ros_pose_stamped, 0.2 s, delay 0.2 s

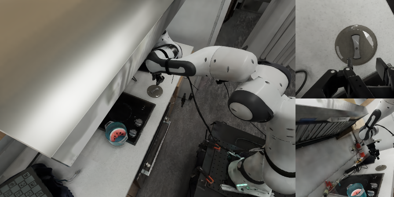R 644 -257 304, 0 0 -100, -83 56 0, 44. Camera 410 357 1065, 24 -51 -83, -90 -43 0
pose: {position: {x: 0.6443, y: -0.2573, z: 0.3044}, orientation: {x: -0.469, y: 0.883, z: 0.002, w: 0.000}}
gripper: {position: 0.0443}

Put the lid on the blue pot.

pose: {position: {x: 0.6450, y: -0.2581, z: 0.2792}, orientation: {x: -0.484, y: 0.875, z: 0.002, w: 0.000}}
gripper: {position: 0.0445}
